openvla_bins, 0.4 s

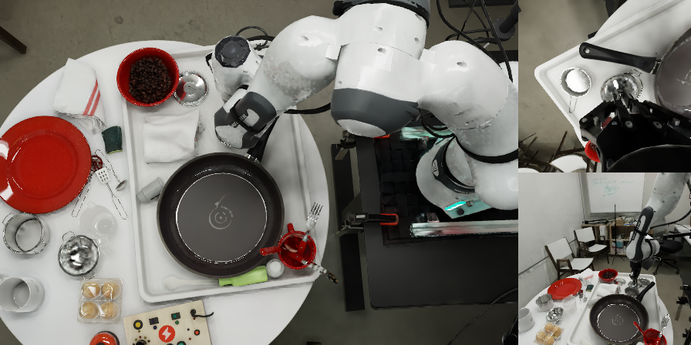R -50 -153 1459, 1 23 97, -29 93 -21, 16. Camera 1497, 0 -22 -98

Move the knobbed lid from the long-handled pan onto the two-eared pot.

124 142 136 128 128 128 0
